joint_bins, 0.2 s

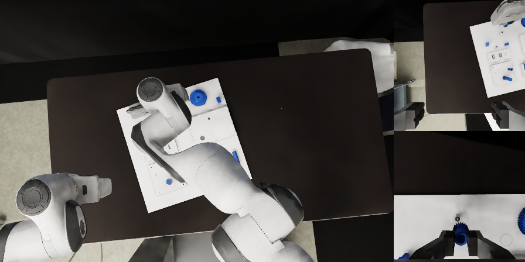R joints 30 52 2 -81 -2 133 65, 619 124 60, 0 -1 -100, 21 -98 1, 15. L joints 5 -25 9 -151 6 128 57, 380 350 292, 2 1 -100, -3 -100 -2, 78. Camera 402 23 1285, 10 -1 -99, -10 -99 0

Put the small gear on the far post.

128 128 128 128 128 128 128 28 128 128 128 128 128 128 128 255
